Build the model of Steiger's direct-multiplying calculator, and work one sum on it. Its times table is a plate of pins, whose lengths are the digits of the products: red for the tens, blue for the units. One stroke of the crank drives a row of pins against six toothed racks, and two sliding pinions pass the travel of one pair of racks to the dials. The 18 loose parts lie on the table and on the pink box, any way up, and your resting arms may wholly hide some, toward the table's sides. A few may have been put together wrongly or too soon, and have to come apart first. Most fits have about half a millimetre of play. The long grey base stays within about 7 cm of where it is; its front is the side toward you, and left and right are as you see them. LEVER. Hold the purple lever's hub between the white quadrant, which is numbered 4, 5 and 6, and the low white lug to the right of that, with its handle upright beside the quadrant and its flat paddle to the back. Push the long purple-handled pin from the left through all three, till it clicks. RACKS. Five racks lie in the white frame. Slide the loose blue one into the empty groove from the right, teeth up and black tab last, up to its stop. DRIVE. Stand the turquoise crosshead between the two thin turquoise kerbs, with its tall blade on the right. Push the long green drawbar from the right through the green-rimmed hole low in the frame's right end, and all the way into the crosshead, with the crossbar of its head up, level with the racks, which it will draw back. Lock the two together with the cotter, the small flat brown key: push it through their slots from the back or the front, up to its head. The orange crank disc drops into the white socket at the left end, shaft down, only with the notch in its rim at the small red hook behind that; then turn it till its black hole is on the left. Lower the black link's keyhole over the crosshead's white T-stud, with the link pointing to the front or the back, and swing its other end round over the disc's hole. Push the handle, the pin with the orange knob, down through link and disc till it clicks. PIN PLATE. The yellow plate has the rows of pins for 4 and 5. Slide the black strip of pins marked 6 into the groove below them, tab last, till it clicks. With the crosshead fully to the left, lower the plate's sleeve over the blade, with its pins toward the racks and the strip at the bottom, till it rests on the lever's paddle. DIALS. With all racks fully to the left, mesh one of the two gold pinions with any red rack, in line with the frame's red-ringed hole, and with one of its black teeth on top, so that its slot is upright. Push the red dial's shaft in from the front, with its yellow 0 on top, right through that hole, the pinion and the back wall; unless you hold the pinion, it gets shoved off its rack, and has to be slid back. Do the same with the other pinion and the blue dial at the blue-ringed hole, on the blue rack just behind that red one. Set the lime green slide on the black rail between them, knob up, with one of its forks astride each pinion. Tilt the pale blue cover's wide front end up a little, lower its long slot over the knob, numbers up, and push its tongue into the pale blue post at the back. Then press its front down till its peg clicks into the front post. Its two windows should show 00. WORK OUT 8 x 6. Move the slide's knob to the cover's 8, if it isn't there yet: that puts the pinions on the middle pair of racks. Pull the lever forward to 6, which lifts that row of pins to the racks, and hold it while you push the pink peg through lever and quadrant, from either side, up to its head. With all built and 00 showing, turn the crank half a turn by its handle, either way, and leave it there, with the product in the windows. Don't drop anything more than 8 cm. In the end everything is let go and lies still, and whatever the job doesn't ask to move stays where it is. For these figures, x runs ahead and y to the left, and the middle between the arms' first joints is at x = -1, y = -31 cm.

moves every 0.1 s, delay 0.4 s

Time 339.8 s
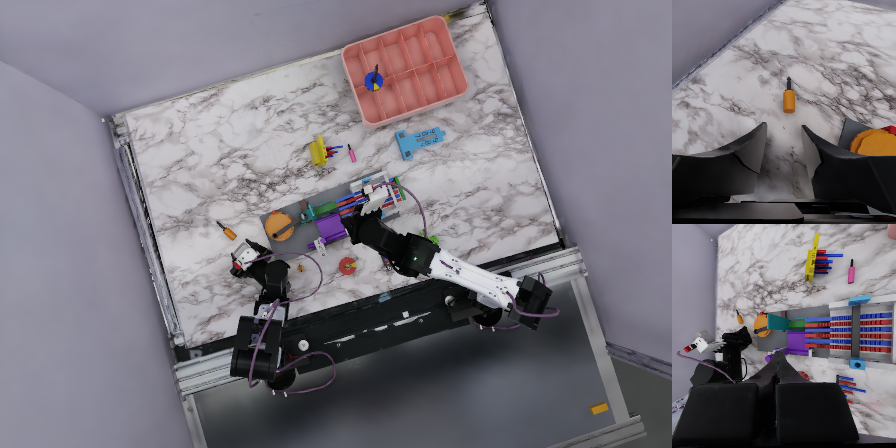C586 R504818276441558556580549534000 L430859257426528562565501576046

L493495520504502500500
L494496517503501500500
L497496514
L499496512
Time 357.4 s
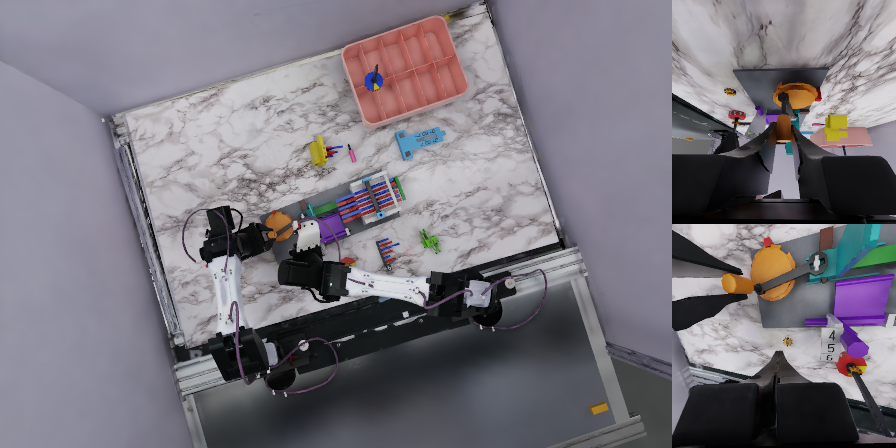C586 R475843249461583540591528529000 L454844264527596511463500593020

L502499501
L502499501
hold
hold
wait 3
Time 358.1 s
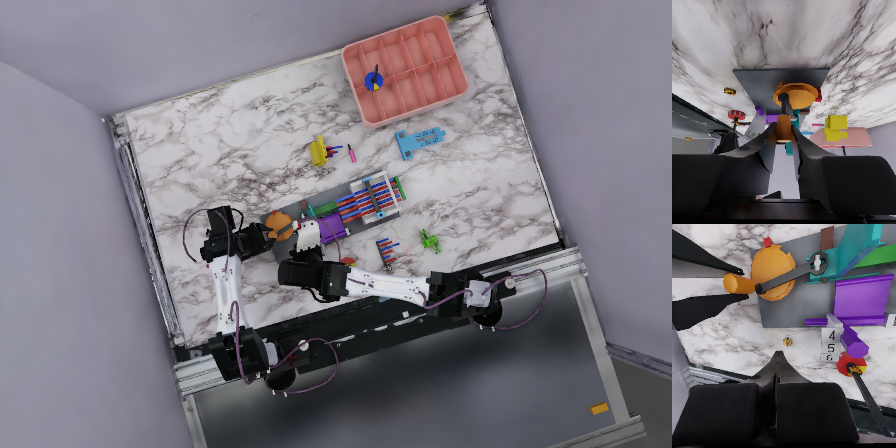C586 R475843249461583540591528529000 L455845264527596511462500593020

L500500499500500502490
L500501499499500503490
L499501499499500503490
L498500499
L497500499
L497499499
L497499499
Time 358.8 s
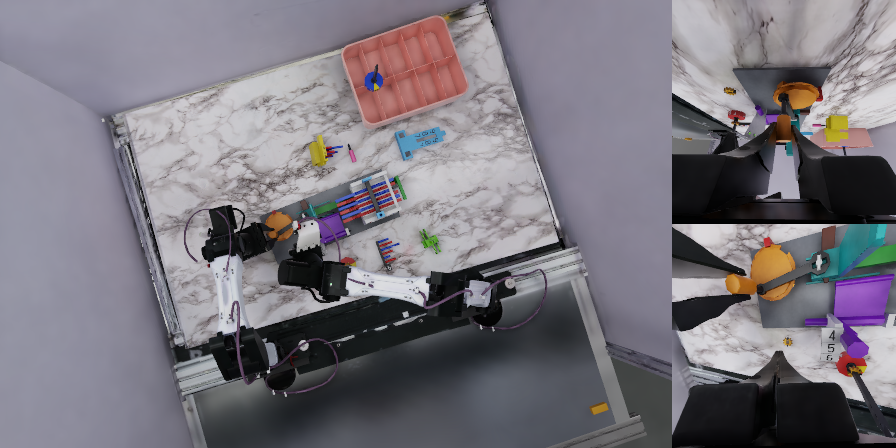C586 R475843249461583540591528529000 L456845264526596510463500593020

L497499500
L498499500
L498499500
hold
hold
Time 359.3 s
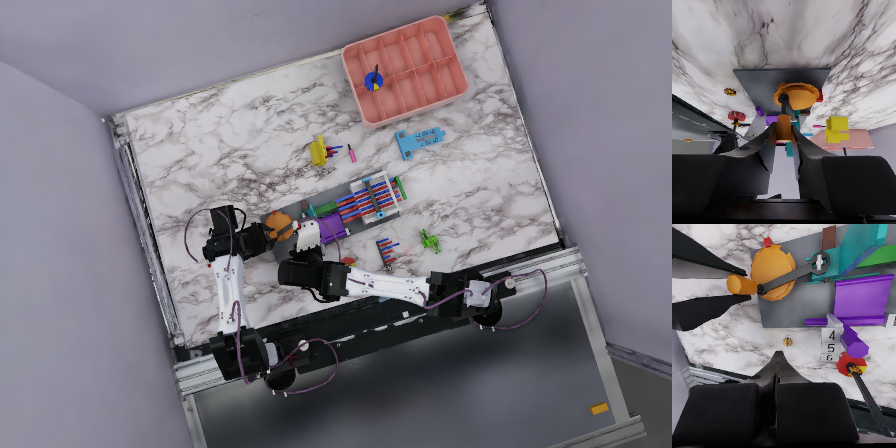C586 R475843249461583540591528529000 L455845264525596510462500593020

hold
hold
hold
hold
hold
L499499500500500501490
L498500499500500502490
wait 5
L500499500499500503490
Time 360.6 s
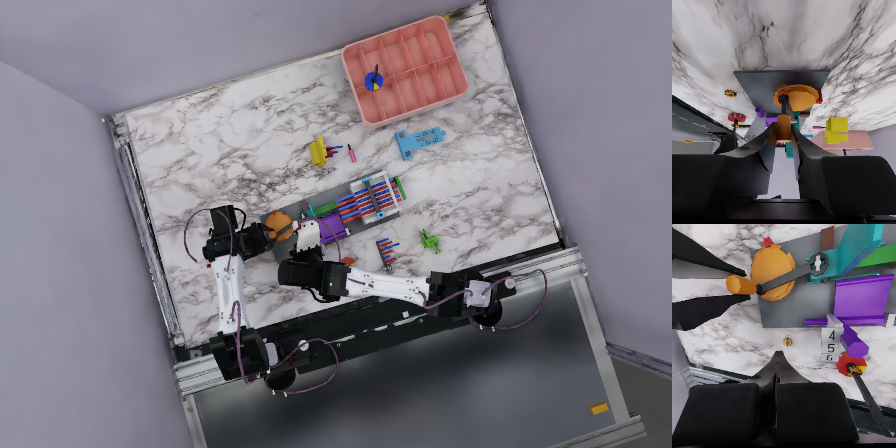C586 R475843249461583540591528529000 L455845264524597510462500593020

L499500499498500504490
L500500500499500503490
L500499501
L500500501
L500502501
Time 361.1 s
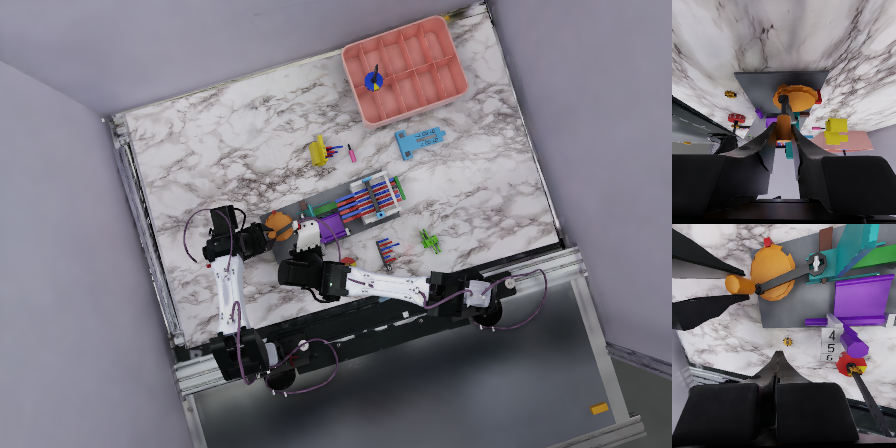C586 R475843249461583540591528529000 L455845264522597510462500593020

L500504501
L500505500
L500505500
L500505499
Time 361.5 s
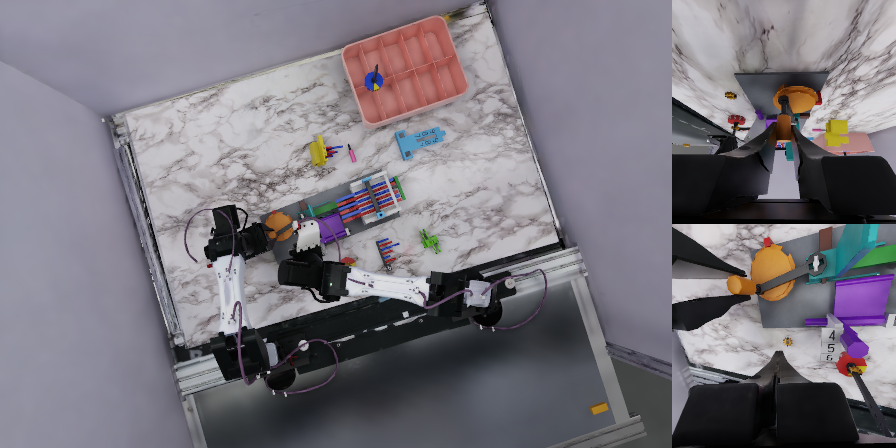C586 R475843249461583540591528529000 L455845264521597509462499593020

L500505499
L501505499
L501505498
L501505498
L501504498
L501503498
L501503498
L501502498
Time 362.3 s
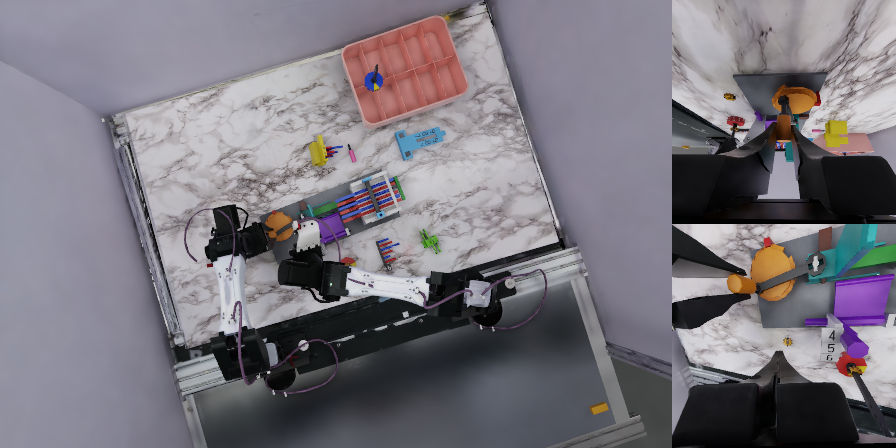C586 R475843249461583540591528529000 L454846264520598509462499593020

L501502498
L501502498
L501502499
L501501499
hold
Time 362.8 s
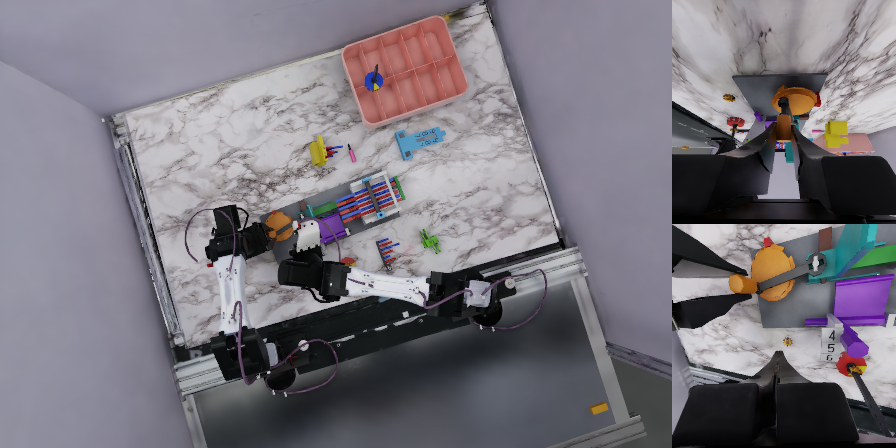C586 R475843249461583540591528529000 L455846264520598510462498593020

hold
L500504500
L500506501
L499509501
L498512501
L498513500
L498512498
L498511497499500500490
L498512495498500500490
